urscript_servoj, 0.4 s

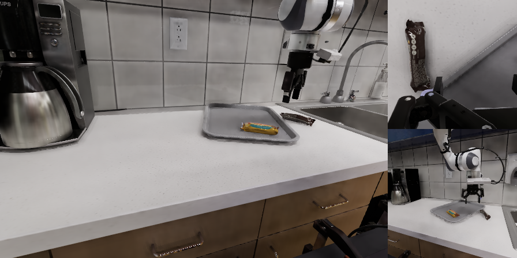R joints -9 18 -6 -116 3 135 -46, 581 -145 97, 1 0 -100, -47 88 0, 87. Camera 17 418 251, 88 -31 -36, -32 -95 4
servoj([-0.1521, 0.3167, -0.0978, -2.0317, 0.0588, 2.3584, -0.8086])
rq_move(1)

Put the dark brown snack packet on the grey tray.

servoj([-0.1832, 0.4282, -0.1420, -1.8876, 0.0837, 2.3177, -0.6942])
rq_move(0)
